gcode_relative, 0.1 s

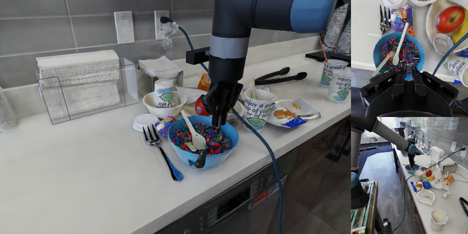R 510 329 102, 0 0 -100, 17 -99 0, 16. Camera 194 658 361, 73 -47 -50, -54 -84 0

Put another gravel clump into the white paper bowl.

G91 G1 X0.2 Y-0.1 Z-5.7 A-0.1 B-0.3 C0.0 S20.0
